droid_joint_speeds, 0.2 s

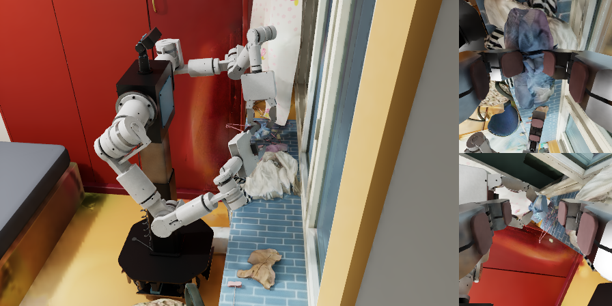R joints 129 -79 85 87 -97 80 16, 511 -77 306, 27 94 -20, 30 -28 -91, 84. L joints -7 90 120 60 -60 -126 48, 536 73 256, 17 -25 -95, 97 -13 21, 14. Camera 532 -1624 1276, -8 82 -56, 100 10 0

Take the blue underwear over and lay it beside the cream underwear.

[-0.05, -0.25, -0.19, -0.12, -0.22, -0.24, 0.32, 0.18, 0.00, 0.00, 0.00, 0.00, 0.00, 0.00, 0.00, 0.87]
